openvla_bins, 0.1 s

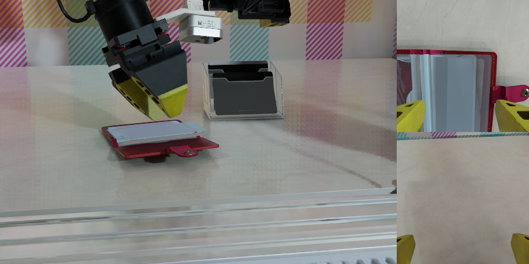R 50 -163 772, -10 28 95, 99 -3 11, 82. L -40 -26 593, 39 91 12, 35 -2 -94, 60. Camera 197, 0 -95 -30

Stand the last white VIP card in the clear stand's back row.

127 125 130 118 126 126 193 128 128 128 128 128 128 165
